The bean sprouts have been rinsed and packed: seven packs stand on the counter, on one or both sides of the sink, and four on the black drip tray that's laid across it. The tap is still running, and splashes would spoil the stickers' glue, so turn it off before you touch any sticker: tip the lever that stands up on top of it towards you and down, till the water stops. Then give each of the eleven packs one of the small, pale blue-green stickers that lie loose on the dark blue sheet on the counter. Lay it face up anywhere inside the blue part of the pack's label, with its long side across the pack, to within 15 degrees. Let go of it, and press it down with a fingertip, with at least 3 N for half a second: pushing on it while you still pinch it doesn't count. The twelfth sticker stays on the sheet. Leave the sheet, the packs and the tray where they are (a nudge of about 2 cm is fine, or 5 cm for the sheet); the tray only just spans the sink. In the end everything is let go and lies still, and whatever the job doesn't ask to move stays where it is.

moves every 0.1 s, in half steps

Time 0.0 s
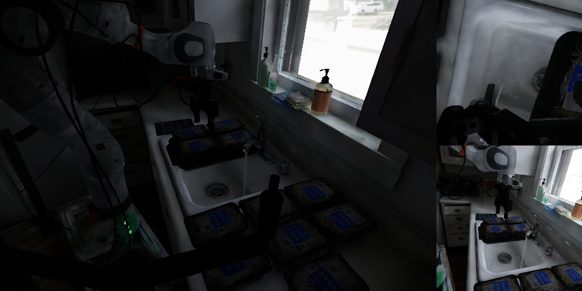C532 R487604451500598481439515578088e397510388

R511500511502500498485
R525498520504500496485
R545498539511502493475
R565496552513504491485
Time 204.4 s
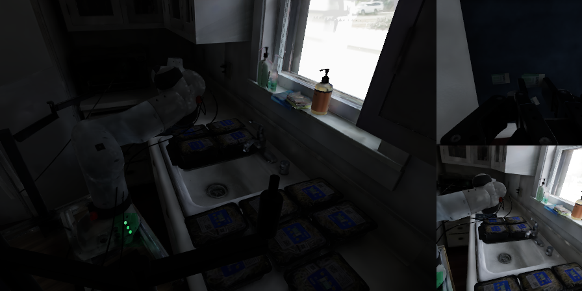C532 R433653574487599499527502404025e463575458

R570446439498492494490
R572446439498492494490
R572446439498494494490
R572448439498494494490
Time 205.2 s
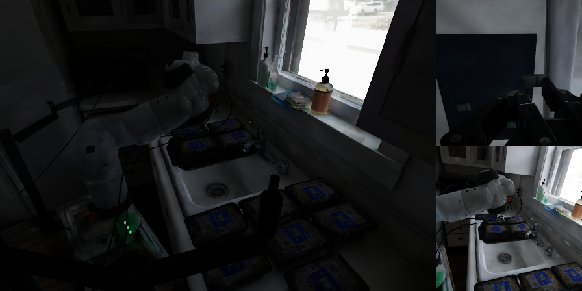C532 R458643562490599499531502405025e474568444

R576452439500494494490
R574452441499494492490
R574454441499494492490
R576454441499494492490
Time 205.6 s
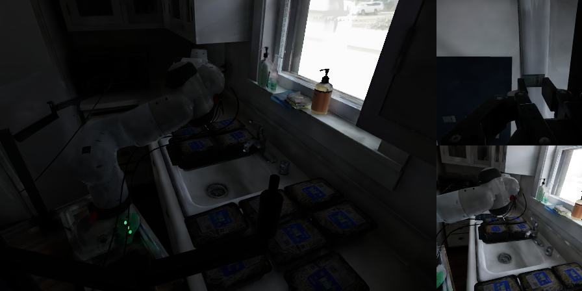C532 R469640557492600500532502405024e478566438

R576454443499494492490
R578456441501494492490
R578456441501494492490
R578458441499494492490
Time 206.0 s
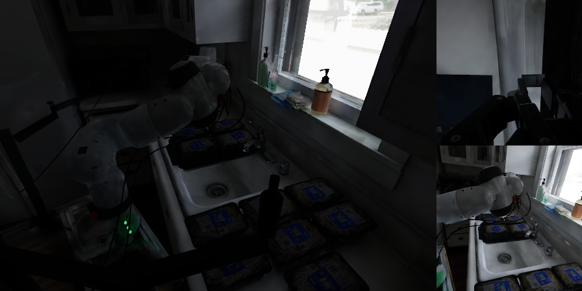C532 R482636551493600500534502406024e480564432

R578460443499494492490
R580460443499494492490
R580462445499494492490
R578466449501494492490
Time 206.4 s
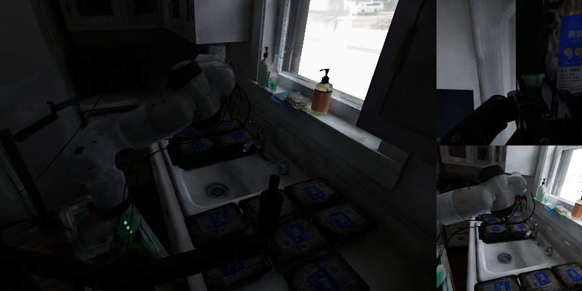C532 R496633543495600500536502407024e483563425

R571470453501494492490
R563474460499496492490
R552476467499496492490
R544476473499496490490
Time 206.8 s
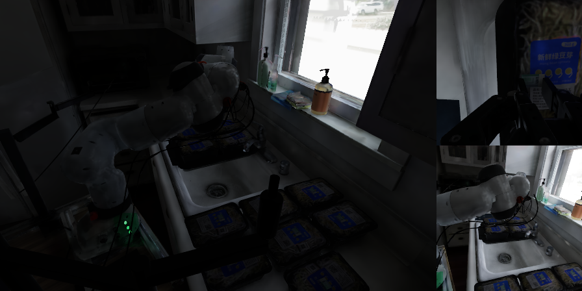C532 R505633538495600501538503407024e484562421

R536478478499496490490
R531482482499498490490
R527486484499498492490
R525490484499498492490
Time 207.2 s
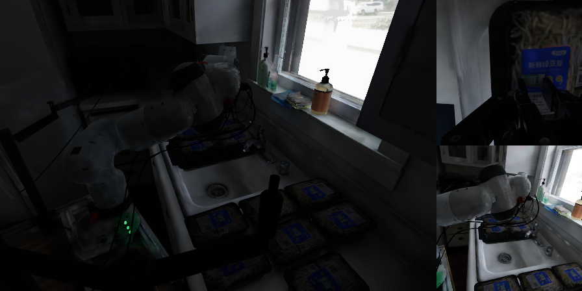C532 R507633537496600501538502408024e485562420

R525494486499498492490
R527498486499498492490
R525500486499498492490
R521498489500498494490
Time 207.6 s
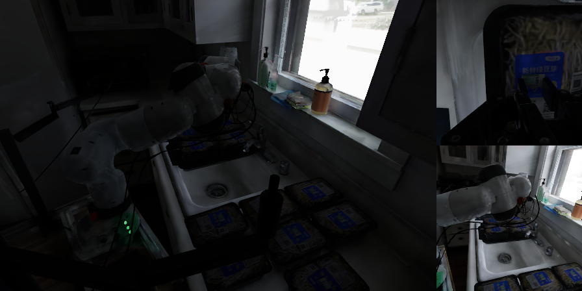C532 R510634536497600500539501408024e485563419

R517494493500498494490e507510488
R514490495500498494490
R510490497
R508490497
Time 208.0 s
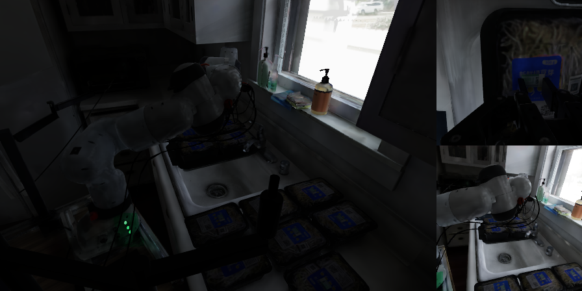C532 R511634535499600500539500408024e485563419

R506488496
R502490496
R500492496
R500496496
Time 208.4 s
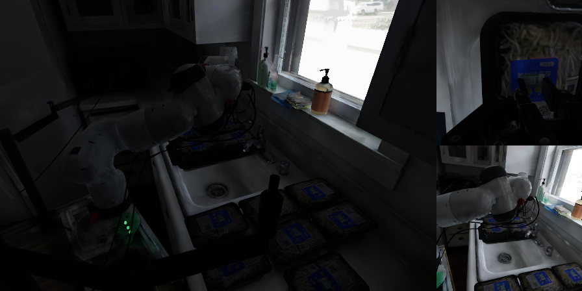C532 R512633535500600500540500408024e485564419

hold
hold
hold
hold
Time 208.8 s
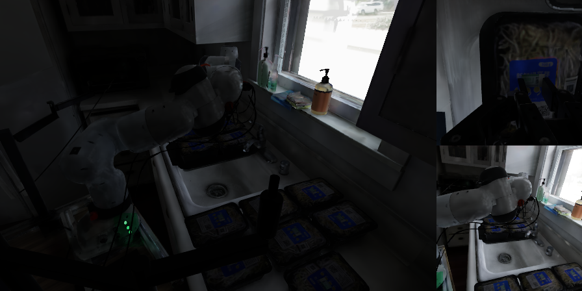C532 R512633535500600500540500408024e486564418

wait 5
R498504496500502500490
R496508494500504500490
R493512491
R493516491
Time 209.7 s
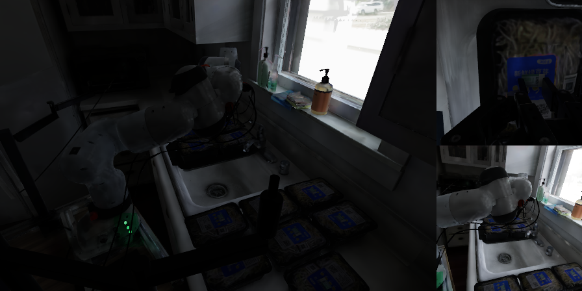C532 R511634533500600499540500408024e486564417

R494516496
R496516502
R498514506
R499514508
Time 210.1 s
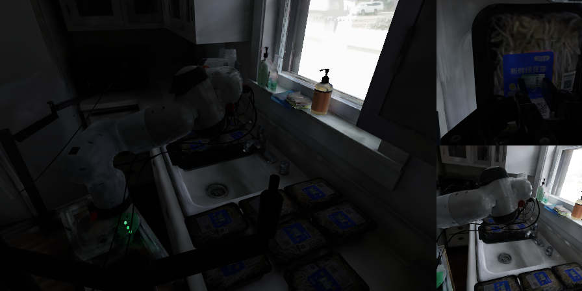C532 R510636532500600498540499408024e486564416

R501512510
R501512510
R501510510504504498514
R501508510504504498512
